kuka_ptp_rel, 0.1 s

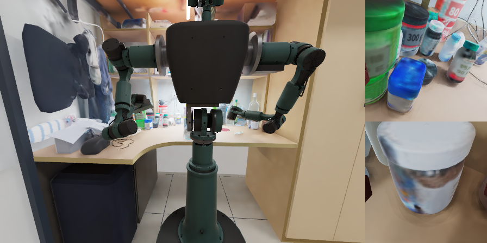R joints 118 -92 48 69 -48 -91 -91, 520 -442 85, 58 -70 -42, -77 -64 0, 86. L joints -56 -98 112 -149 24 49 -23, 405 407 173, 93 -2 -36, 11 -94 33, 86. Camera -646 57 304, 98 6 -20, 6 -100 0

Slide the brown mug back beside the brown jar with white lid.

R: PTP_REL {A1 0.04, A2 0.01, A3 0.00, A4 -0.19, A5 0.03, A6 0.09, A7 0.10}
R: GRIP(85.6)
